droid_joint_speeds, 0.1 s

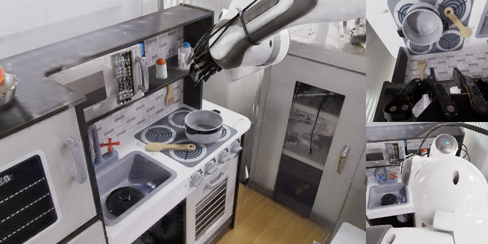R joints -48 5 32 -128 8 165 -17, 643 -181 297, 56 -8 -83, 15 99 1, 39. Camera 82 531 737, 56 -63 -54, -75 -66 -1

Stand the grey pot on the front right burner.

[0.06, 0.22, -0.18, 0.15, -0.43, -0.22, 0.54, 0.55]
